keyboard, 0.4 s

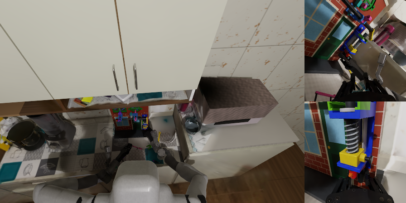R -37 1147 658, -49 -1 87, 87 1 49, 26. L -140 1079 478, 55 -4 83, 57 -70 -42, 18. Camera 1231, 2 77 63, 100 -2 0

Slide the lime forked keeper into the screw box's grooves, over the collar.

R> d13 s20 z2 L> x1
